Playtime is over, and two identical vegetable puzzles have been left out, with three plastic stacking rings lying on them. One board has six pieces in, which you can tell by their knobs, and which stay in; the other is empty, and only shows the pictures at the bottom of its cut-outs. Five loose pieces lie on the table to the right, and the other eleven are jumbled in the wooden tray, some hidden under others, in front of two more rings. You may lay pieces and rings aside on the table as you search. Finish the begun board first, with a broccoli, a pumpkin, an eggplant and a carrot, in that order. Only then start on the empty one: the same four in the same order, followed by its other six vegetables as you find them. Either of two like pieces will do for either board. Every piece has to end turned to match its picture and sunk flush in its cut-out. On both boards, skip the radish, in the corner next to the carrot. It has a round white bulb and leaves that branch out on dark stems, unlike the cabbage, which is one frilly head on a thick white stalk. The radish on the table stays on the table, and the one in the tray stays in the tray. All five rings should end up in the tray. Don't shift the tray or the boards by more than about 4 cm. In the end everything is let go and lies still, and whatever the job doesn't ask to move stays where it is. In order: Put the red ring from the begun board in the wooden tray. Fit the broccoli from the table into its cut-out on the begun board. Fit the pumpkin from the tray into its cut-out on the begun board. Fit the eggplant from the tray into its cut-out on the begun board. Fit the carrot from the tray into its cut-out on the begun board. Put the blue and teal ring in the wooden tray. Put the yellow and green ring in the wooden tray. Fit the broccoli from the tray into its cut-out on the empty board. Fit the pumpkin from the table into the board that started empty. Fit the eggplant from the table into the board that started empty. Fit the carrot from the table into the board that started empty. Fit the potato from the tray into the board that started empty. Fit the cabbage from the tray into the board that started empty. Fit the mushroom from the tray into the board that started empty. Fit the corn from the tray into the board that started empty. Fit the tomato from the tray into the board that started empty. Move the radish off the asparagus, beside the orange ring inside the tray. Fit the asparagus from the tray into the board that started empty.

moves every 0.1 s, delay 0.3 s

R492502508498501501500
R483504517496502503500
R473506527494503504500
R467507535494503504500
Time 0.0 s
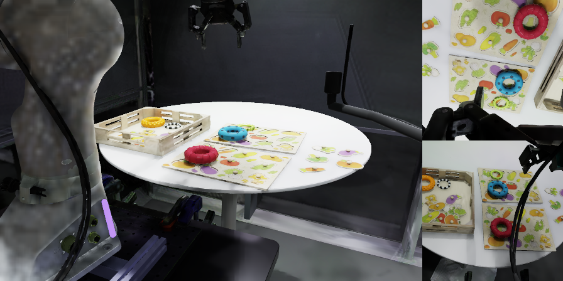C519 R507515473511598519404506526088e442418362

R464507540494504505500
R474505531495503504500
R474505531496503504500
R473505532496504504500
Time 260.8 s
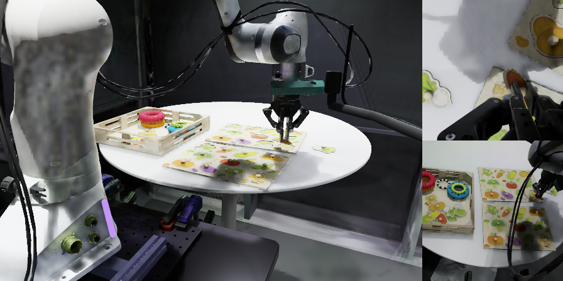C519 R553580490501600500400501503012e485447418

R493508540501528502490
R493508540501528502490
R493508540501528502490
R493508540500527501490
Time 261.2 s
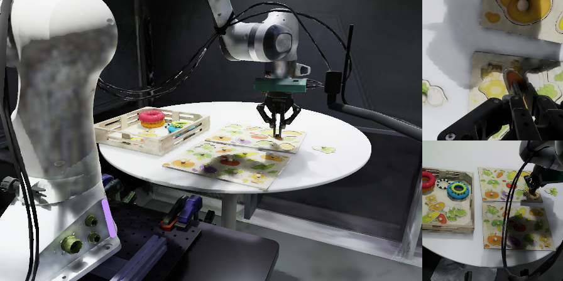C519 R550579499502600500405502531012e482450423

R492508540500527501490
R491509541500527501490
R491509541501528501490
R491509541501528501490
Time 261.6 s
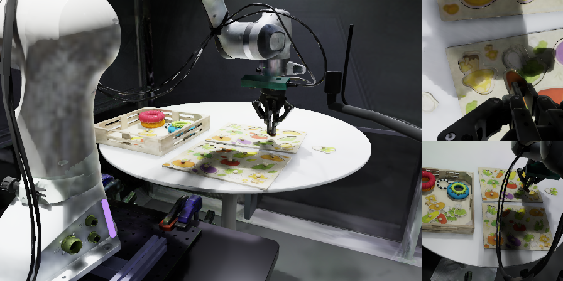C519 R547579507501600500417501556012e479453428

R491509541501527501490
R491509541501527501490
R490509541500527502490
R490510541500527502490
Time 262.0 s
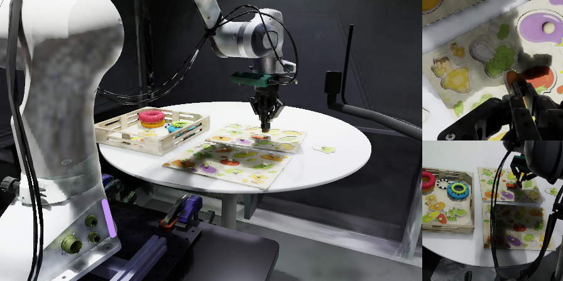C519 R543579516502600500437501577012e477457433

R490510541500527501490
R490510542501527501490
R488511542501527501490
R488511541501526501490
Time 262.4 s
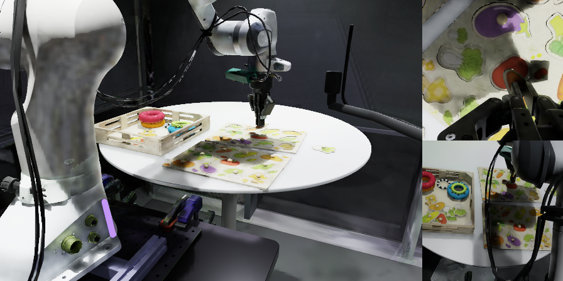C519 R540578525501600499461501592012e474462437

R488511538501523501490
R490511532501518501490
R492516525501514502490
R494519519500510502490
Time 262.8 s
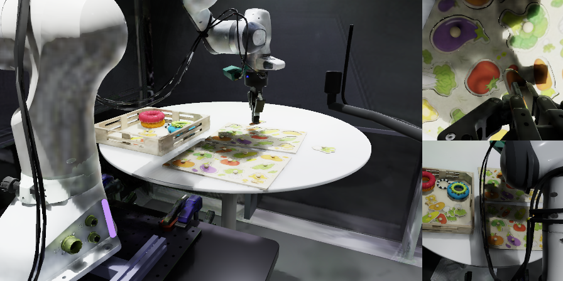C519 R537578534502600499488501599012e473469441

R495521515500507502490
R495522514500506502490
R494519513501504502490
R494518512501502502490
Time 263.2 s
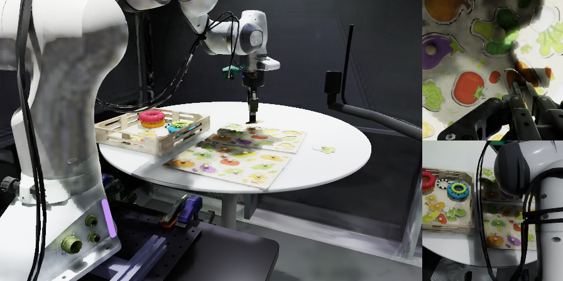C519 R536580539502600499503501600012e472474443

R494516510
R494515509
R494514509
R494513509
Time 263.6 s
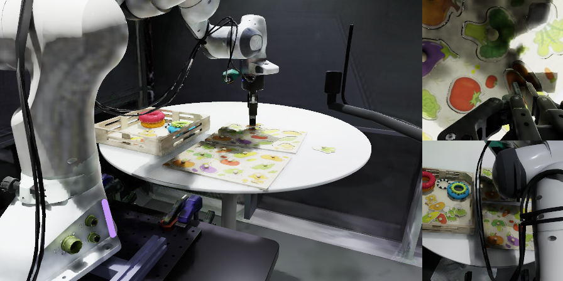C519 R536583540502600499508501600012e473478444

R494513509
R494512509
R495511509
R495511509
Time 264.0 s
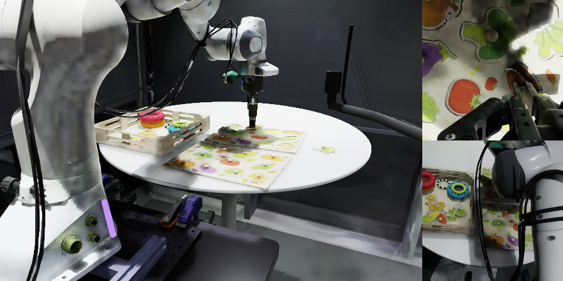C519 R536584540502600499508501600012e473479445

R495510509
R495509507
R497507505
R498503502
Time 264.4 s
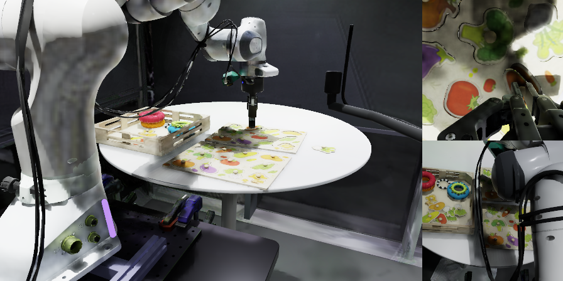C519 R535585541502600499509500600012e473480445

R498502501
R499502499
R499502499
R499502499
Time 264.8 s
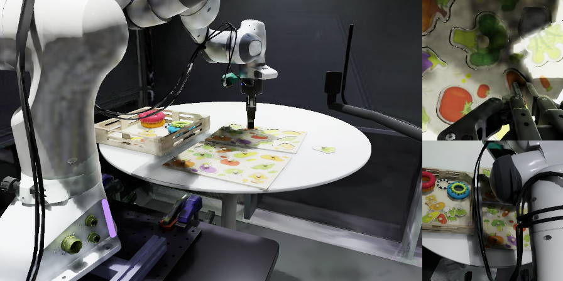C519 R535586542501600500508500600012e473482446

R499502499
R499501499500502501490
R500500500500505501490
R500500501500505501490
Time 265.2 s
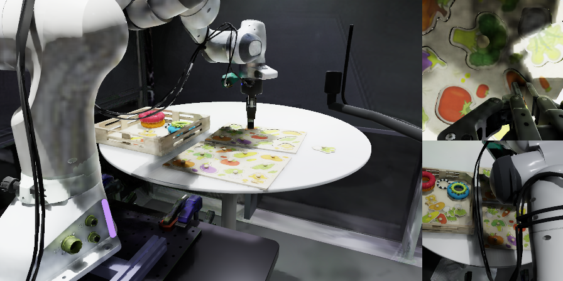C519 R534586542501600500507500600012e473482446

R500500501500504500490
R501500502500504500490
R501501502500503500490
R501501503500503500490
R502501503500503500490
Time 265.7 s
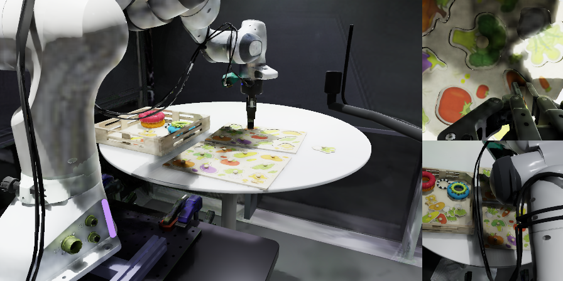C519 R534586542500600500508500600012e473483446

R502499503500503500490
R503499503500503500490
R503499502500504500490
R503499502500504500490
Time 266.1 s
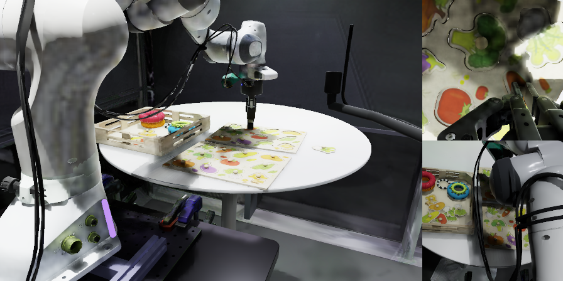C519 R534587543500600500508500600012e473484446

R503500501500503500490
R503500501501503500490
R502501500
R502502499
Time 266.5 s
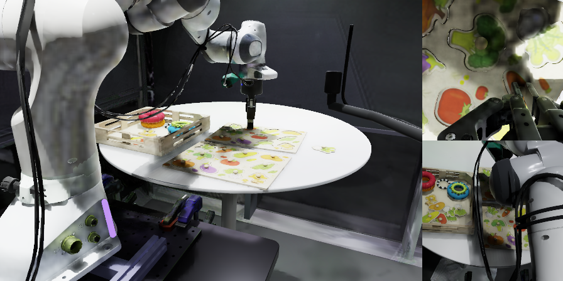C519 R534587543500600499509501600012e473485446

R502502499
R502502499
R502502499
R502502499
R502502499
R501502499
R501502499
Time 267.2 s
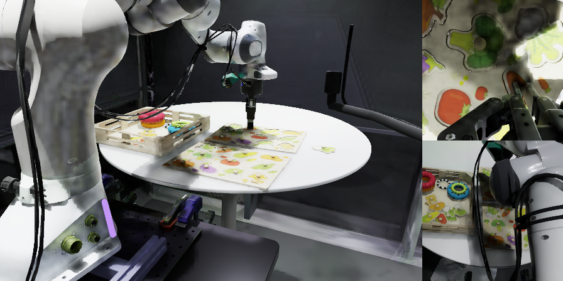C519 R534587543500600499510501599012e473485446

R501502499
R501501499500501500515
R500500500500501500515
R500500500500501500514
R500498501501500499506
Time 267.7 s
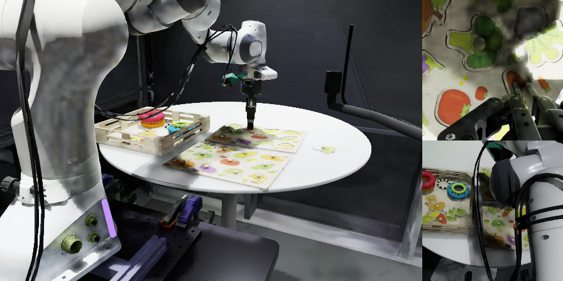C519 R534587543500600499511501599012e474485446

R499498502
R499498502
R499498500
R499498500
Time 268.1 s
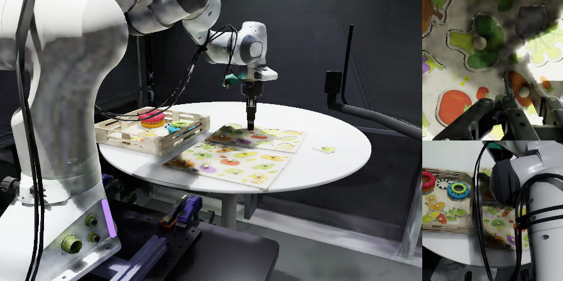C519 R535588543500600499512501599027e474485446

R499498499
R499498498
R499498498
R499498498
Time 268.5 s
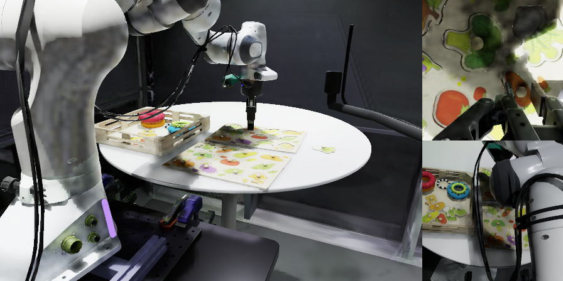C519 R535588544500600500512500599027e474485446

R499498498
R499498498
R499498498
R499498498
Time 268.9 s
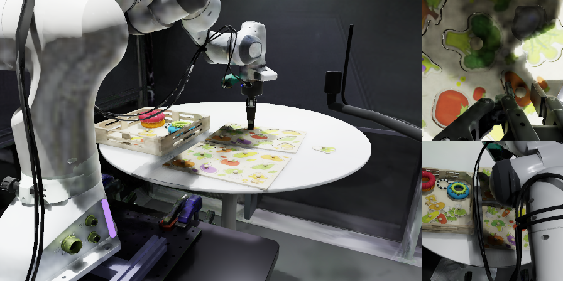C519 R535588544501600501511499599027e474485446

R499498498
R500498498
R500498499
R500498500
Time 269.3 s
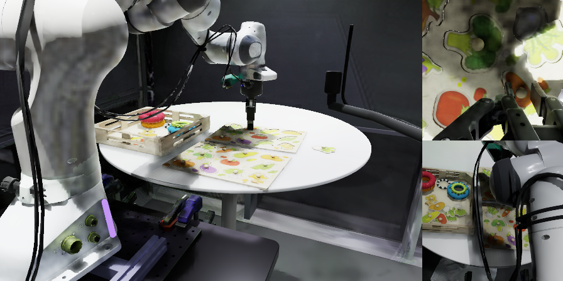C519 R534588543501600500511500599027e473484446

R500498500
R500498500
R501498500
hold
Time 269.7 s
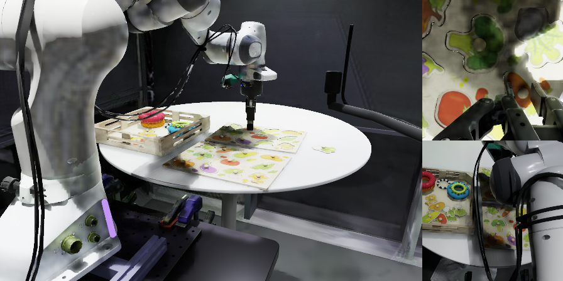C519 R534587543500600500511500599027e473484446

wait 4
R501490499
R501479499
R493462497497506500500
R484449495495511500500
R470455492495513500500
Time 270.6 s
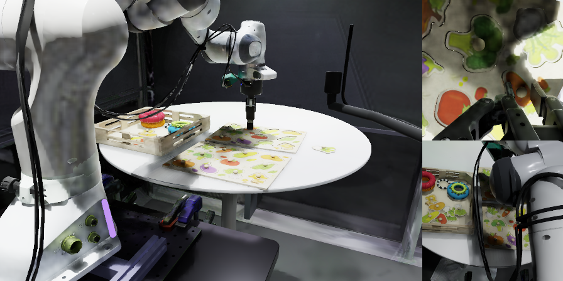C519 R534586543501600500511500599027e473483446

R458467490495513500500
R452481486495512499500
R449492483494512499500
R450497482495512499500
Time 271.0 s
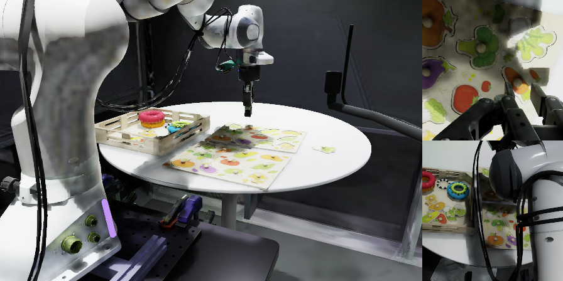C519 R531574543501600497521502598027e470477445

R451498482496512499500
R467498487498509499500
R469496488498509498500
R468496489498509498500
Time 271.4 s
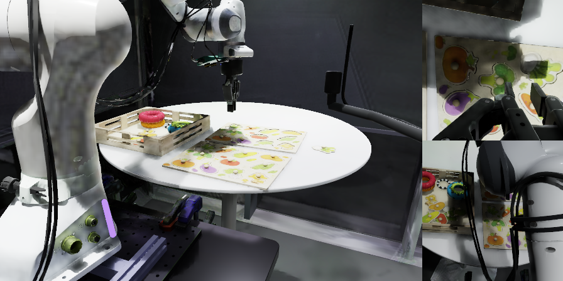C519 R513571539501600491534509594027e460467444

R462495490498511497500
R470496493499508497500
R467496494499508497500
R465496493499509497500
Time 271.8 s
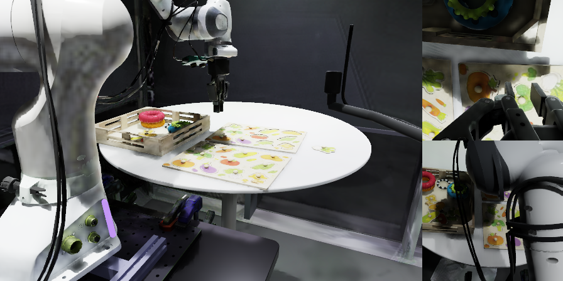C519 R503570535501599487543512589027e454461443

R461495492499510497500
R457495492499511497500
R455494492499511496500
R454494492498511496500
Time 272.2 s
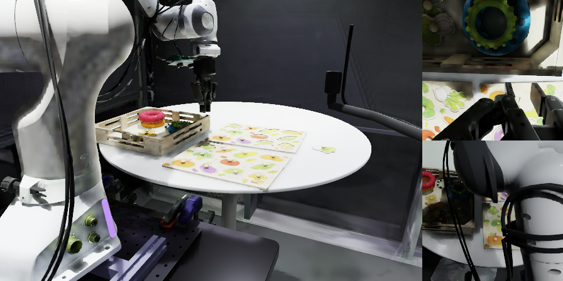C519 R491569532501599483551514585027e447457441

R469495495499508497500
R470495495499508497500
R469494494499509498500
R463493492498511497500
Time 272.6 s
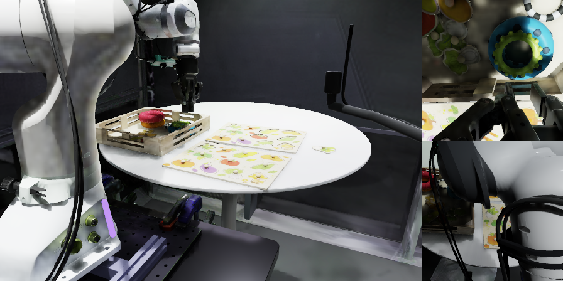C519 R479569529502598480560515579027e441454439

R471493495499508498500
R467493495498508498500
R465493495498509497500
R460493494498511497500
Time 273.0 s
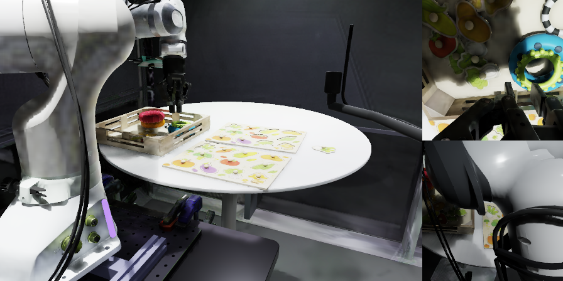C519 R469568526503597478567515573027e436452437

R470494497499508497500
R472500498499508497500
R478506498499508498500
R480509499498508498500
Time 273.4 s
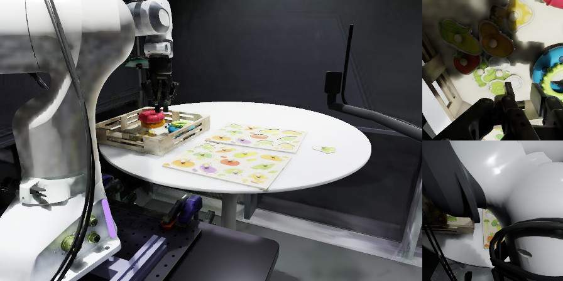C519 R458568523503597475574515566027e432450436

R482511501499507498500
R484509504499506499500
R489512507500505499500
R493513509500505500500
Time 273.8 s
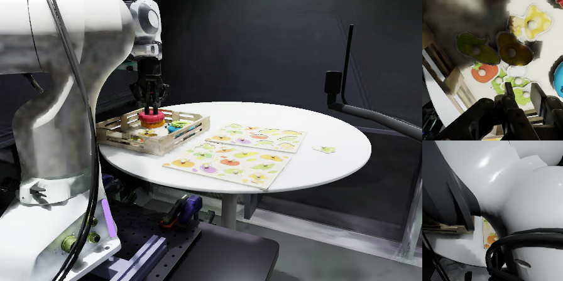C519 R450569520505596471579514559027e428450435

R496514510500504500500
R497515511500504500500
R496515513501504501500
R495515514501504501500
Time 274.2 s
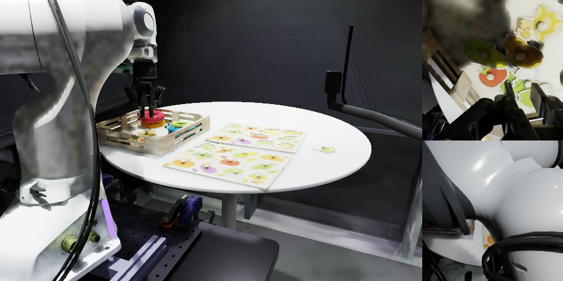C519 R448571519506595470582513556027e427450435

R494513516501503501500
R493510517502503502500
R493507519502502502500
R493505519503502502500
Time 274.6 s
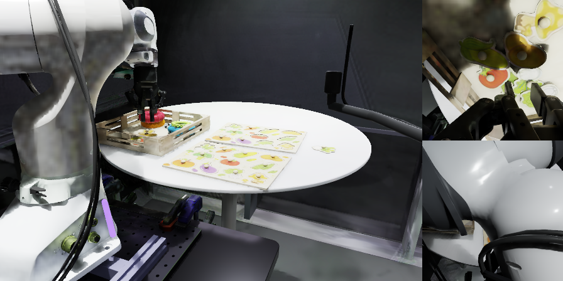C519 R448574517506594468584512553027e427452436

R493505519503501503500
R493505519503501503500
R495504517502500502500
R497503515
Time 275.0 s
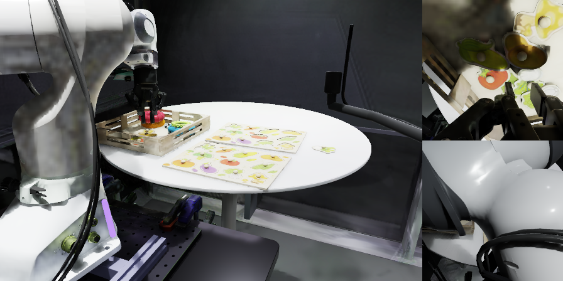C519 R448575517506594468584512552027e426453436

R500501510
R501499505
R502498501
R501497498
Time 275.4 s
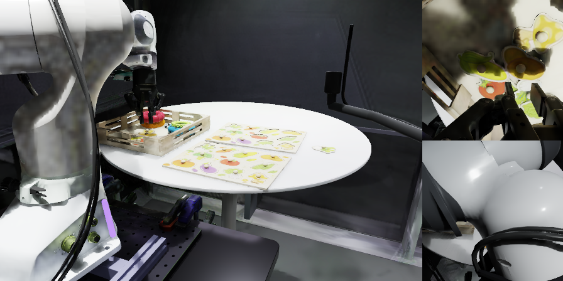C519 R446577521505595469585512552027e426455438

R499497497
R498498497
R498499497
R498499498
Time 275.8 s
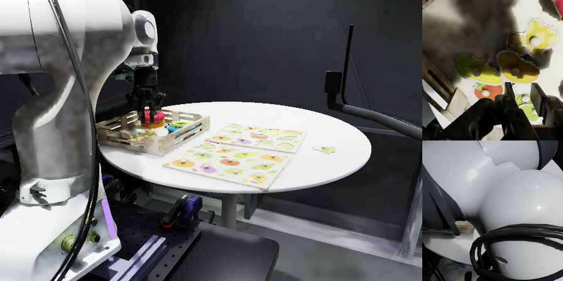C519 R447577522505595470585512551027e426456439

R498499498
R499499498
R499498498
R500498498
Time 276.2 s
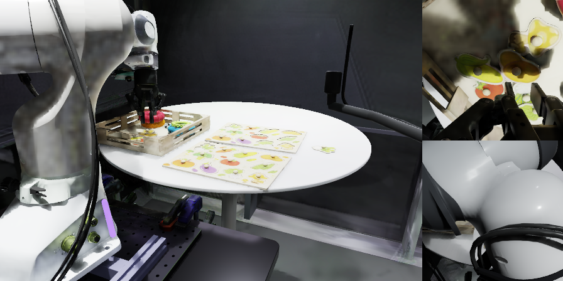C519 R447577522505595469584513552027e426456439

R500498498
R500498498
R500499498
R500499498
R500500498
R500500498
R500500498
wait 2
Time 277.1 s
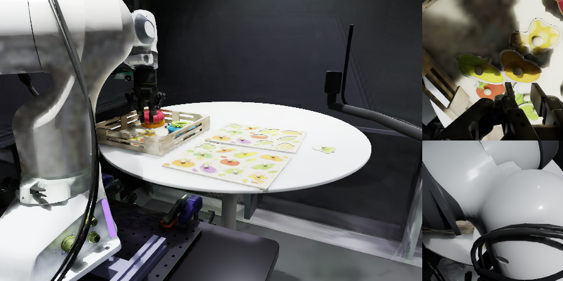C519 R447576522504595469584513552027e426456438

hold
hold
hold
R500508501503500498500
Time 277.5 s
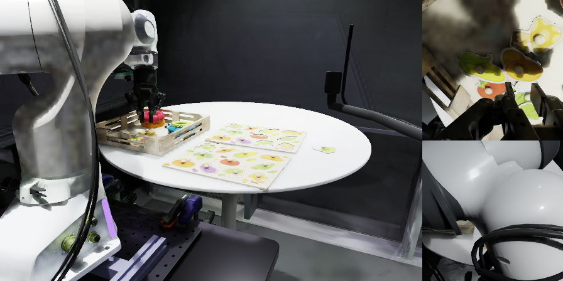C519 R447576521504595469584513552027e426455438

R499514501505500497500
R498518501507500497500
R498515500506500497500
R497512499505500497500
R497509500505500497500
R497508501505501497500
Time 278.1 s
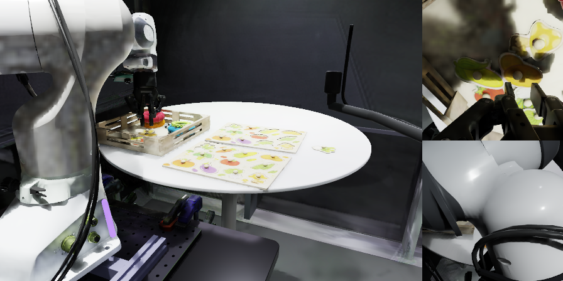C519 R447580522505596472584511553027e426455438

R498509501505501497500
R498509501505501496500
R498510502505502496500
R498507502504502497500
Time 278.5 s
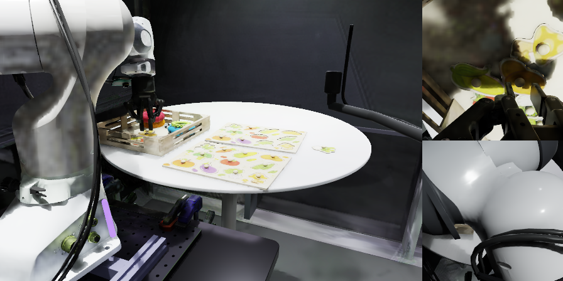C519 R446583521507597476584507554027e424455437

R498503502503502497500
R499501502502502498500
R500500503502502498500
R500499503502502498500
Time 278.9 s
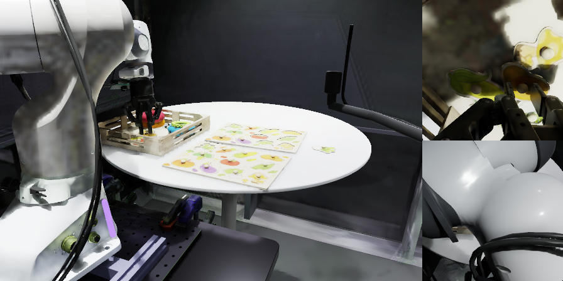C519 R445586521508597479583505555027e423455437

R500499503502502498500
R500499502502502498500
hold
hold
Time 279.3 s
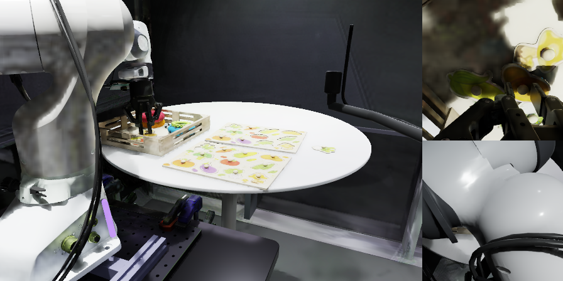C519 R445586521509598480584504555027e423454437

R502500500
hold
hold
hold
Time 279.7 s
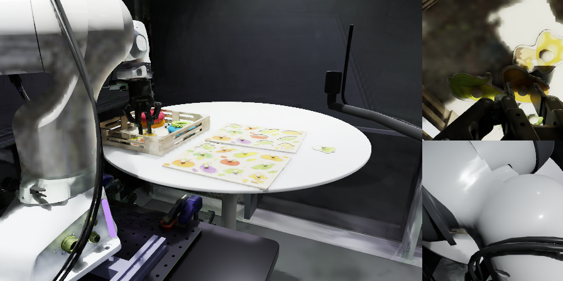C519 R445586522510598481584502554027e422454436

hold
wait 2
R500500501500500501474
R500500501500500500474
R500500501500499500477
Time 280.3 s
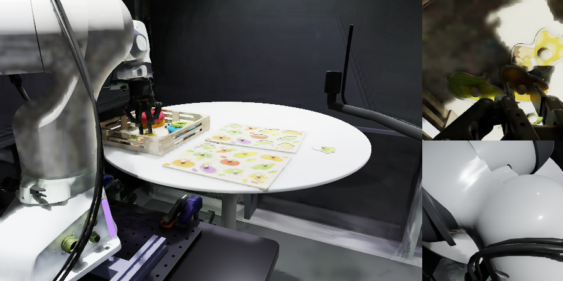C519 R445585522510598481585502553027e422454436

R500500500500499500487
R500500500500499500489
R500500500500499500489
R500500500500499500489
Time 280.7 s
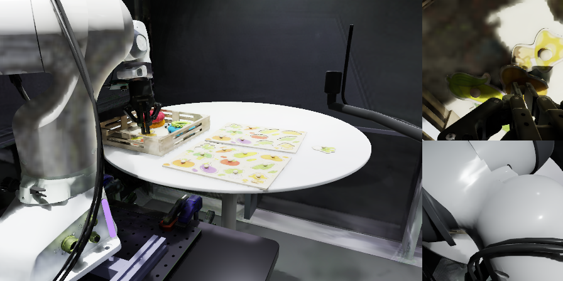C519 R445585522510598481585502553012e422454436

hold
hold
hold
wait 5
R501489500
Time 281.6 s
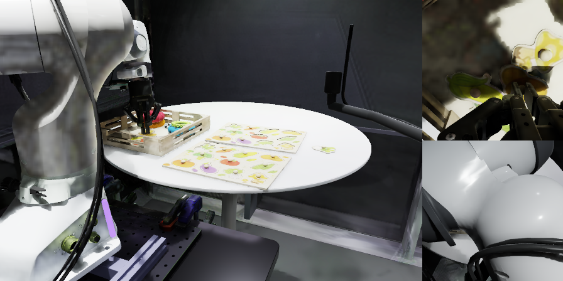C519 R445585522510598481584502554012e422454436

R501478500
R503465500500492502490
R506454498499485503490
R515452495499478504490
R523453493499476505490
R535465493499474505490
R543476493499474505490
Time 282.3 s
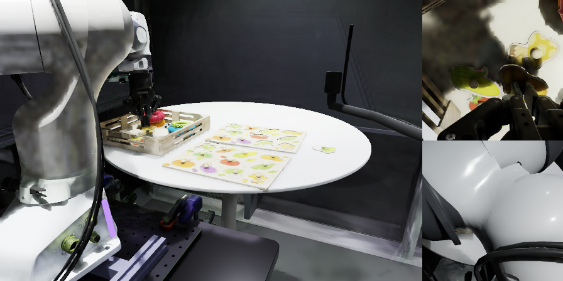C519 R446578524509598484579502561012e424450434

R549488494499474505490
R549497496499474504490
R548502499500473504490
R546504501501473504490
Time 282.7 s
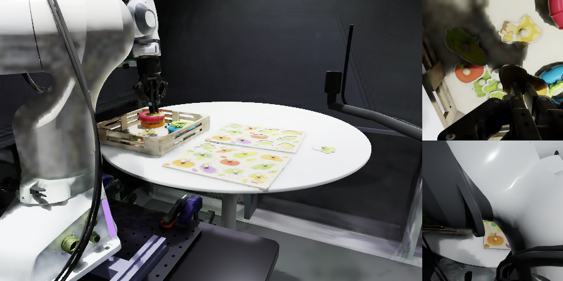C519 R455568524508599487561505579012e429444430

R545504502501472503490
R546504503501472503490
R546503503501472503490
R546504504502473503490
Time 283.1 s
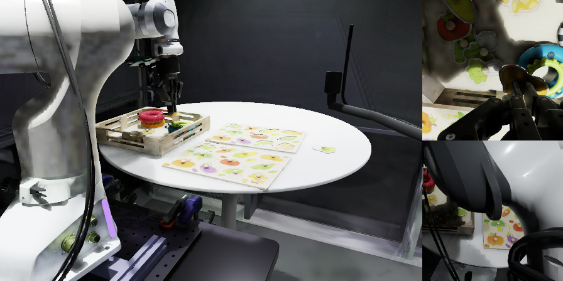C519 R469568524507599490537507592012e436443430

R547504504502473502490
R548505505502473502490
R548505506501472502490
R549506507501472501490
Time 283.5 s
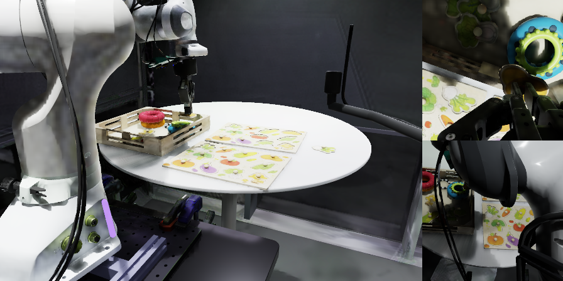C519 R484569524505600494507505600012e444443431

R550507509502472501490
R551508511502473500490
R551510511502473500490
R552510512502473500490
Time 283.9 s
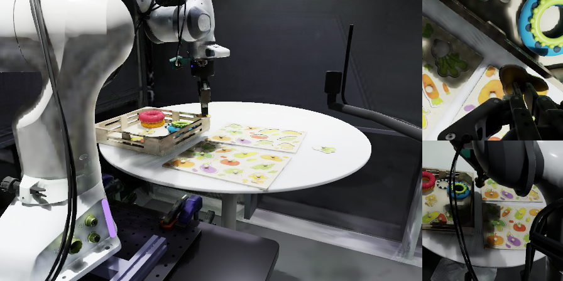C519 R496569524504600498482503598011e450444431

R552511512502473500490
R553511512502472500490
R553511512502472499490
R554511513502473499490
